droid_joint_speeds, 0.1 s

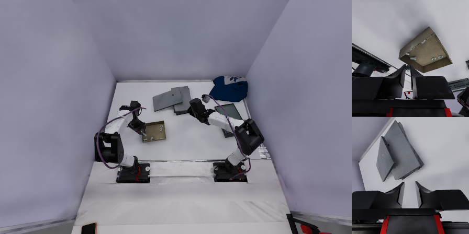R joints 36 94 59 -8 24 57, 377 -75 118, 77 7 -63, -30 -84 -46, 34. L joints -5 84 58 -64 -2 -61, 219 260 90, 0 3 -100, 82 -57 -2, 15. Camera -167 40 969, 50 -1 -87, -1 -100 0

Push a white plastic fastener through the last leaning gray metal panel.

[0.19, 0.27, 0.27, -0.06, 0.23, 0.23, 0.62, -0.01, -0.01, 0.00, -0.01, 0.00, 0.00, 1.00]
